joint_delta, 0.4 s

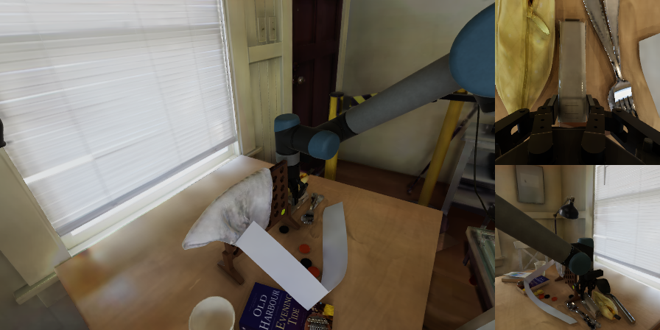R joints -220 -55 91 -127 -92 82, 590 -327 56, -2 -3 -100, -85 52 0, 33. Camera 567 374 581, 20 -86 -48, -98 -17 -10

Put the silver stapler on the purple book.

R499450500547499498467
